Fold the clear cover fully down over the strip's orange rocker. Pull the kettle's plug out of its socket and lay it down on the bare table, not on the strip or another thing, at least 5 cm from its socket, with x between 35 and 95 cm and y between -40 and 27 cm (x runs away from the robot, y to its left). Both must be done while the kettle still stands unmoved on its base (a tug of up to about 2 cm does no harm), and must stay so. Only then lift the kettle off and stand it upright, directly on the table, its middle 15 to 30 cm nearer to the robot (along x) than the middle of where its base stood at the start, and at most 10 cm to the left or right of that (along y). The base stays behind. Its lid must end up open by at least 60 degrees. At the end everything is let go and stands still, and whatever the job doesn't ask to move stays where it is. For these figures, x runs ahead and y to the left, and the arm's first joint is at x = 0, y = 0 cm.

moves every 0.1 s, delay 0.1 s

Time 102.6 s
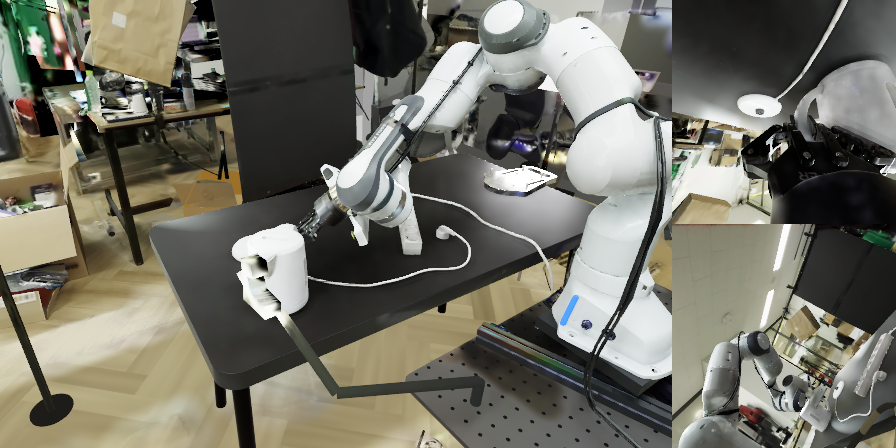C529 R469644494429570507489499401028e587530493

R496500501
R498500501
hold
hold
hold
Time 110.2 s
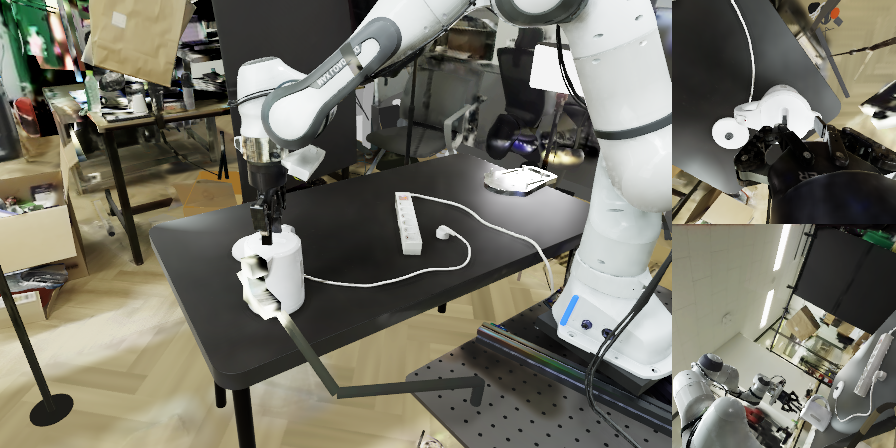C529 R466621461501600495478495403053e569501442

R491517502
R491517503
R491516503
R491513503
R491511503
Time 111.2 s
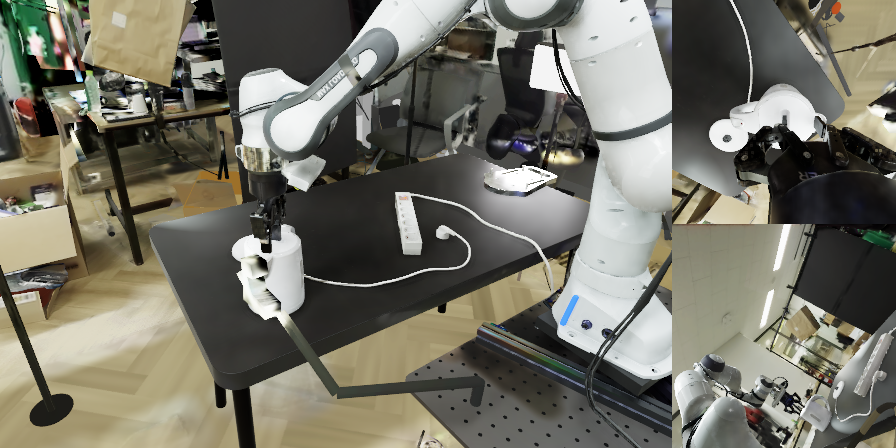C529 R465625461500600495477495403053e568502443

R495505502
R496503501
R497500501
R498501501
R498501501
R498500501
R498501501
R498501501
hold
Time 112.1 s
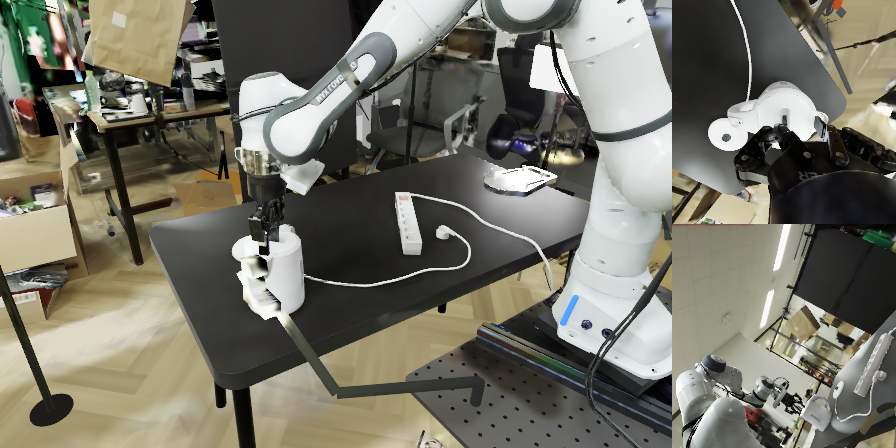C529 R464627461499600495476495403053e567503443

hold
hold
hold
hold
R501500500500500499460
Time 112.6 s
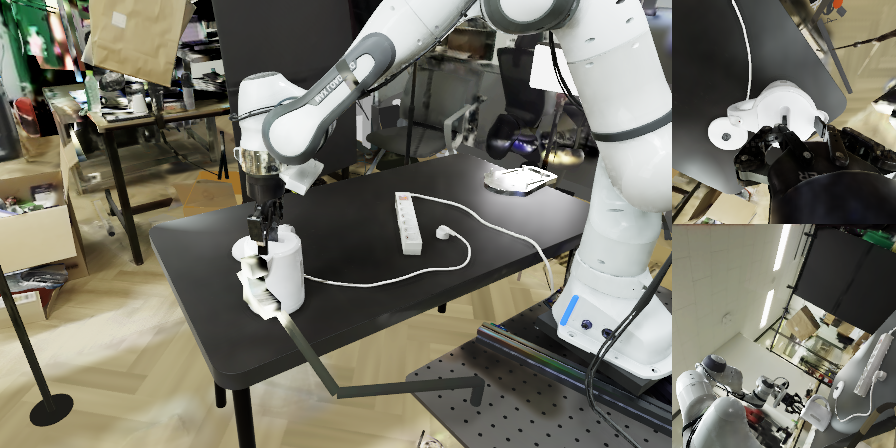C529 R463627461498600495476495403053e567504443

R501501500500500499460
R502501500499500499460
R502500500499500499460
R502500500499500499460
R502500500499500499460
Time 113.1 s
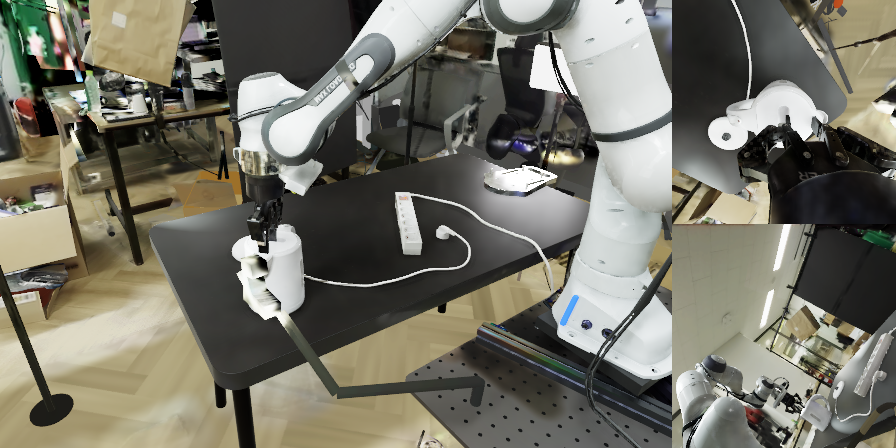C529 R463627461498600496476495403042e567504443

hold
hold
hold
hold
hold
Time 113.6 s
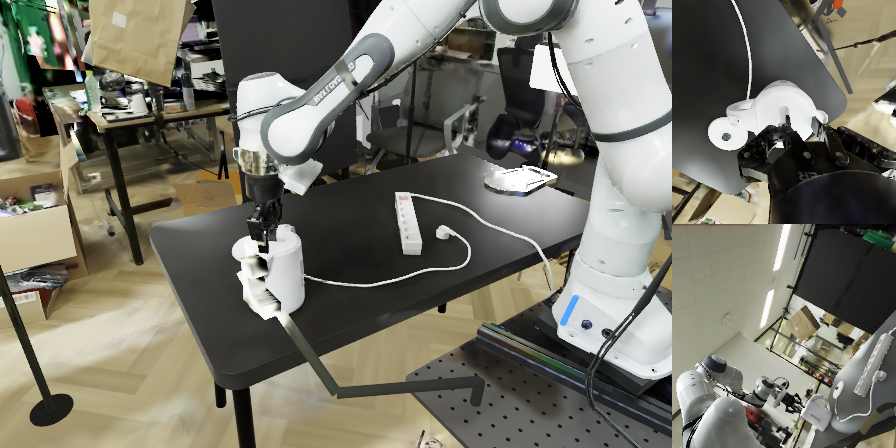C529 R463627461499600495476495403042e566504443

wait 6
R501498499496499501490
R500495499492499502490
R500492499487499503490
R499489499483499505490
R498488499480499505490
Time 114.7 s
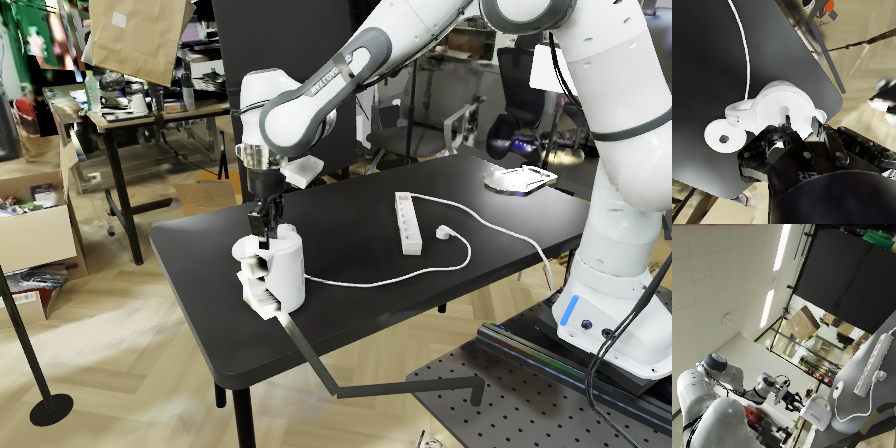C529 R463625462498599487476487404042e567504446

R498487500478499506490
R497487501478499506490
R496487502477499506490
R495488503477499506490
R494488504477499506490
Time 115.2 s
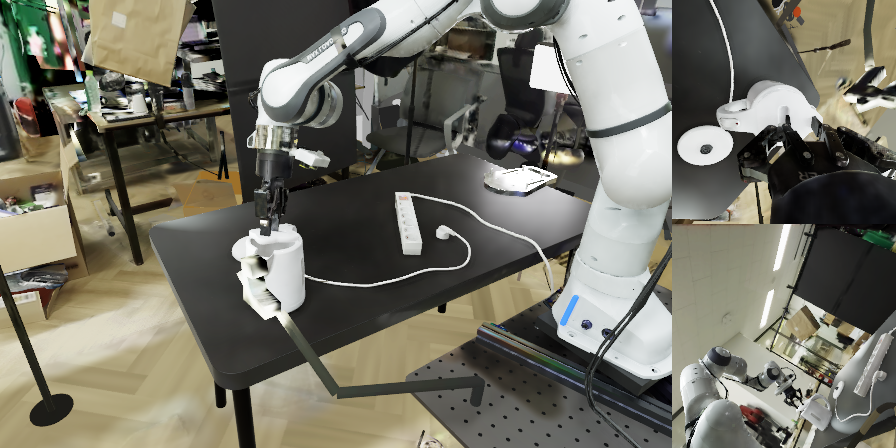C529 R464620464491591460477459411042e570505455

R494489505478499506490
R494490506478499506490
R493490507478499507490
R493491508477499507490
R492492510477500507490
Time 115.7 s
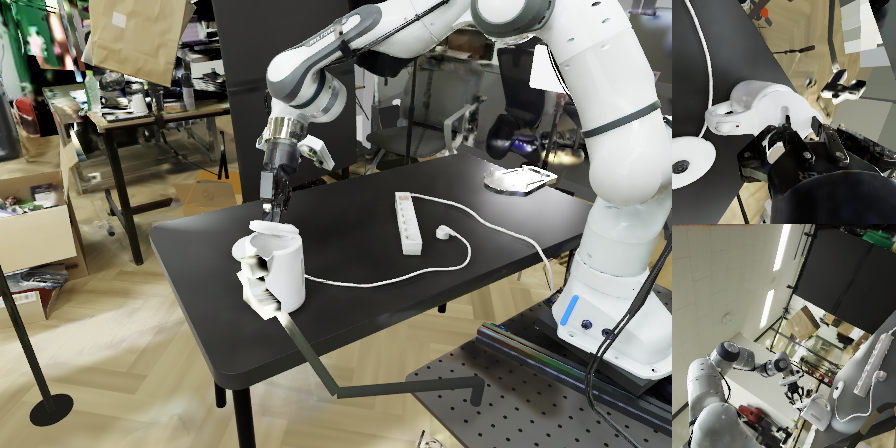C529 R464615466485575435481434427042e572511466

R491493511477500507490
R491494512478500506490
R490495513478500506490
R491496512479500506490
R493497512480500506490
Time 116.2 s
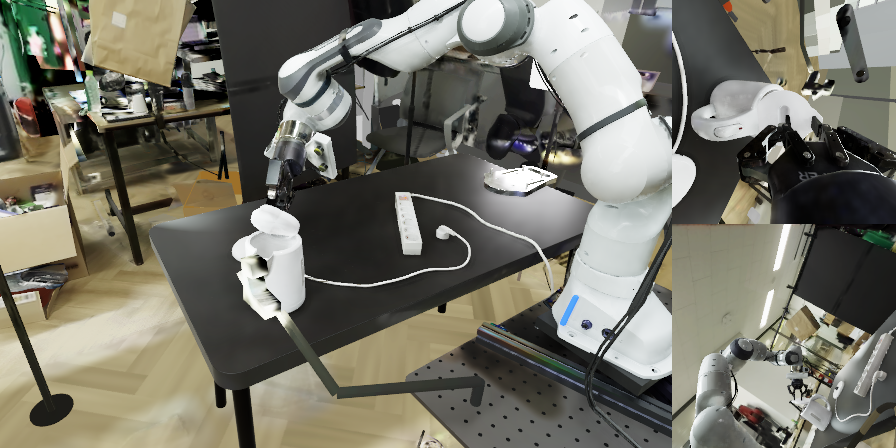C529 R465611470481551416487414451042e573521477

R493498512481500506490
R493499513482501506490
R492501509488501504490
R493502508490501503490
R494503507491501503490
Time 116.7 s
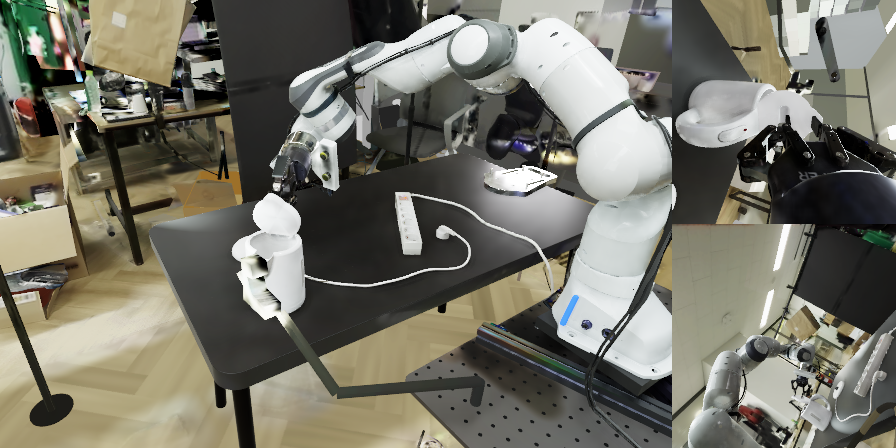C529 R466609474478528406493404473042e573534486

R494503505494500502490
R496504504495500502490
R499504503496500502490
R501504502497501501490
R500505501
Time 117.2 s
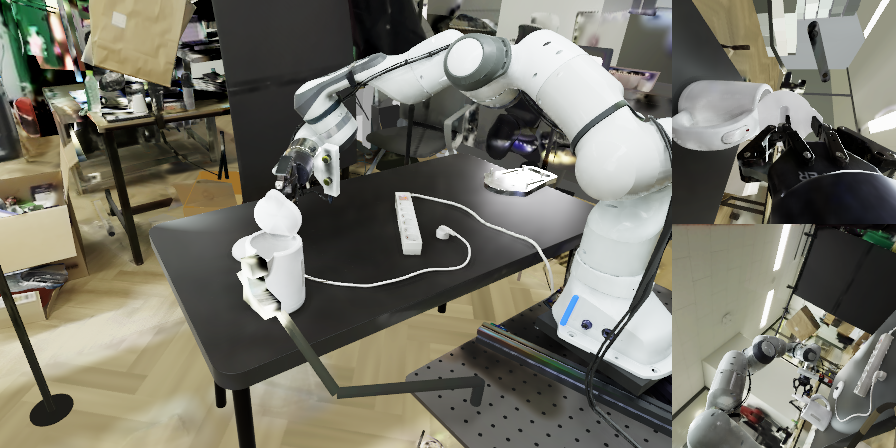C529 R467608476477517404495402483042e574541489

R499505500
R499505498
R498505497
R498505497
R498505497
R498505497
R498505498
R499505498
R499505498
R499505498
R499505499
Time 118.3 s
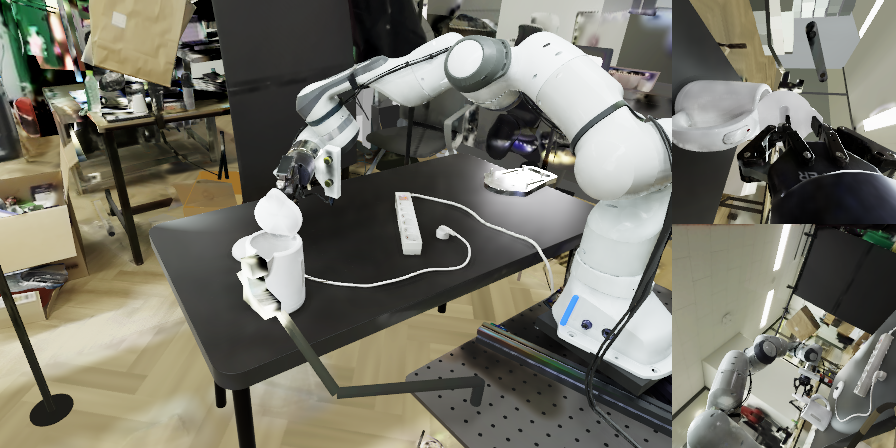C529 R467608476477515404496401486042e574542489

R499505499
R499505499
R499507501502500499514
R500508503502500499507
R500507506502500499509
R501504509
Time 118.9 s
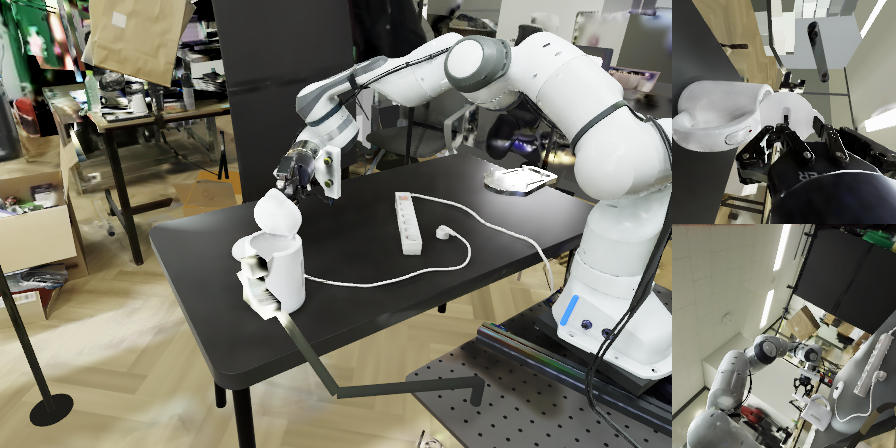C529 R467609476477516404496401484048e574542489

R504501519500500500507
R507500529500500500505
R517491530505500498519
R527481526509500496516
R536469520514499495530
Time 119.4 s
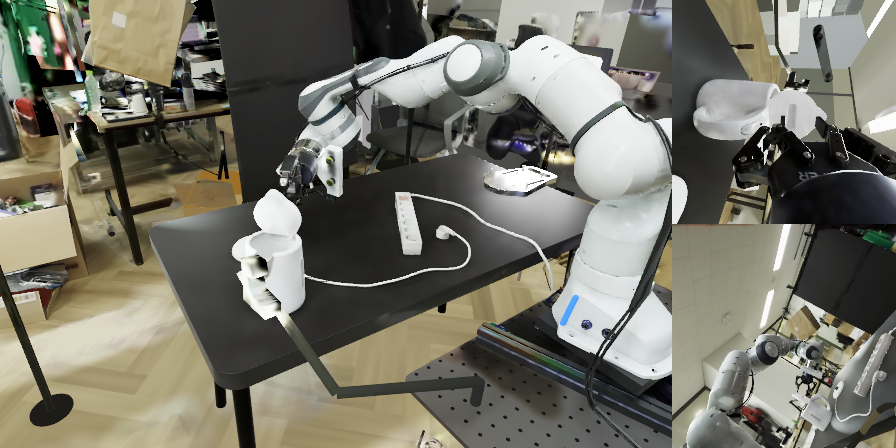C529 R469611482476520405496402480063e575543490

R542460514518499494520
R536465506515500495517
R527475500510500496510
R520486496505501497500
R514495495502501498500
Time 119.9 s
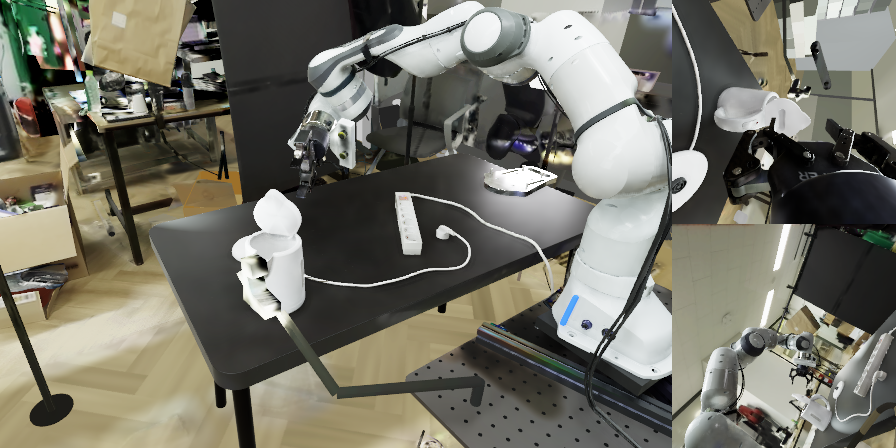C529 R477602488479535409493406466088e581529489

R511498497
R509496499
R507493500
R504492500
R501493499
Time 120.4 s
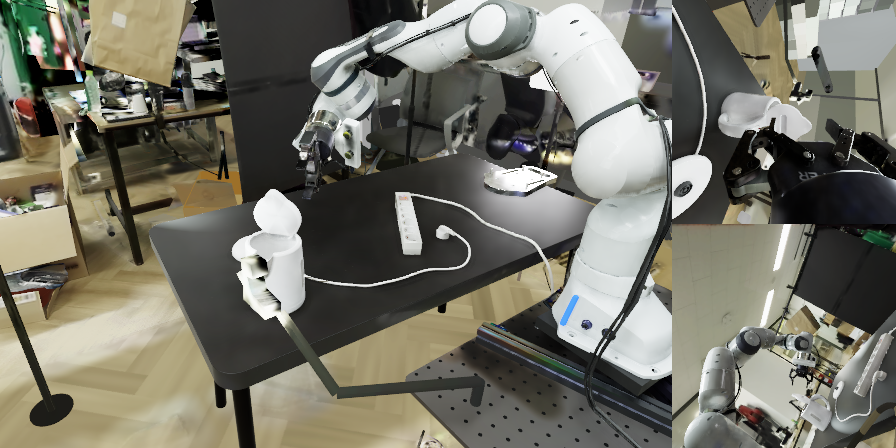C529 R480602487479537409491407464088e582525488

R498495498
R497498498
R497500499
R497502500
R498502501
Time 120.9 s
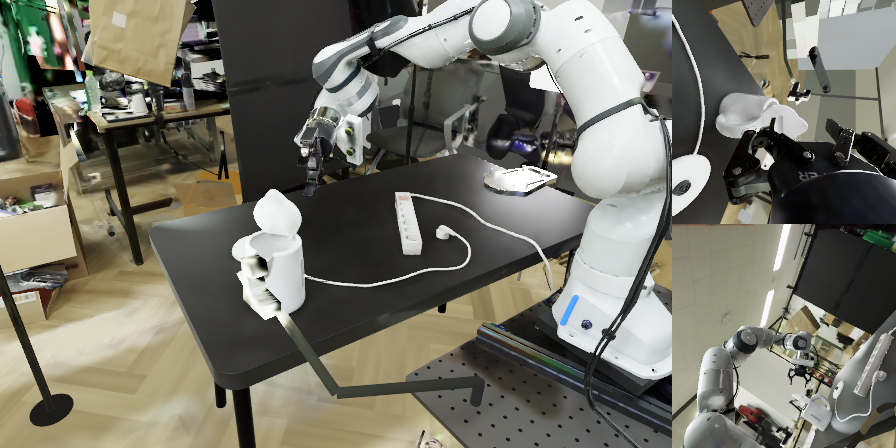C529 R481600486478537410491407464088e583523487

R498501501
R498501501
R498501500
R498501500
R498501500
R498501500
R498501501
R498501501
R498500502
R498499502
R498499502
hold
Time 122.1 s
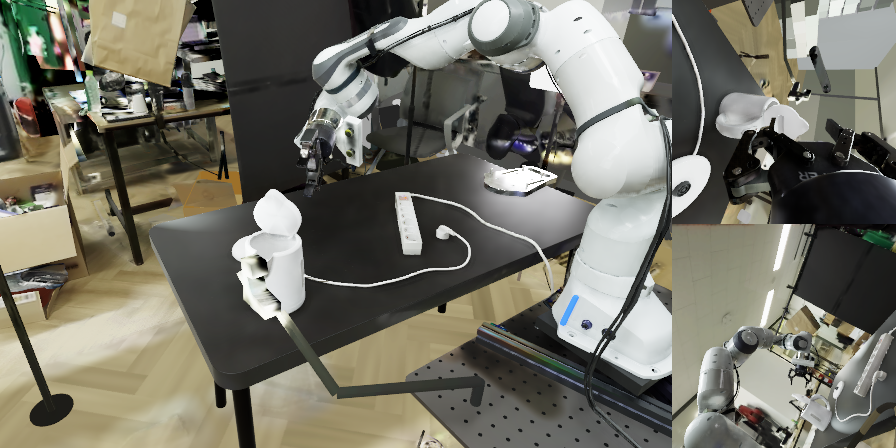C529 R481601486478537410491407465088e583523487

hold
hold
hold
hold
hold
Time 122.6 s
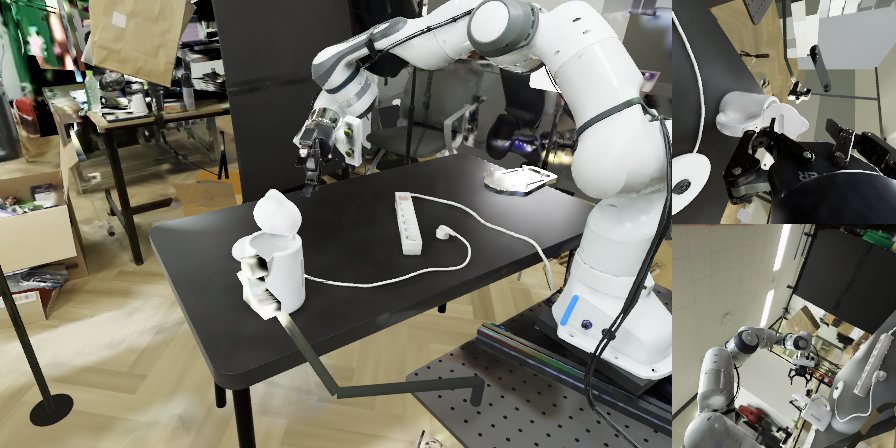C529 R480601487478537410492407464088e583524487

hold
hold
hold
hold
hold
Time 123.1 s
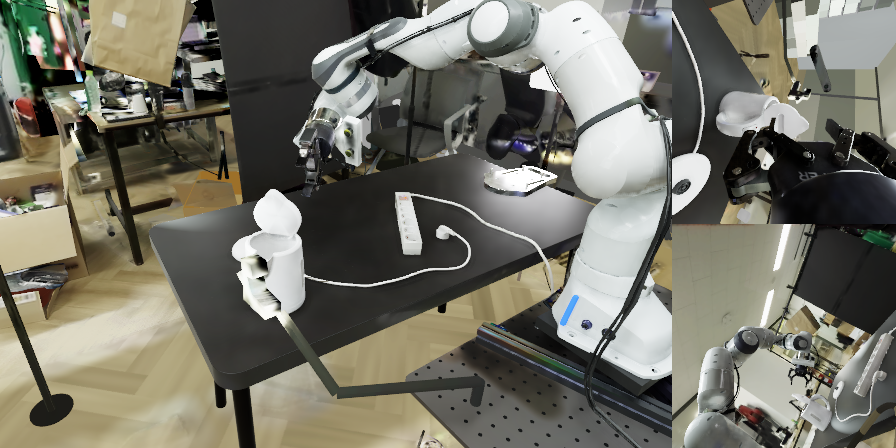C529 R480601487478537410492407464088e583524487

hold
hold
hold
hold
hold
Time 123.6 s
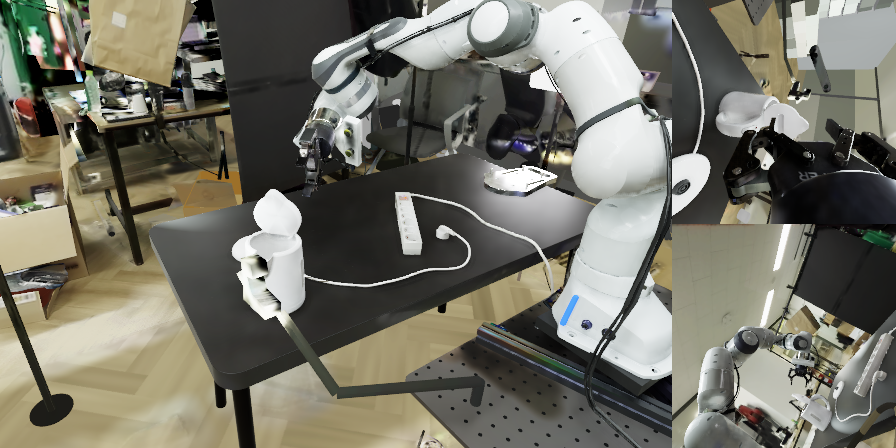C529 R480601487478536409492407465088e583524487

done
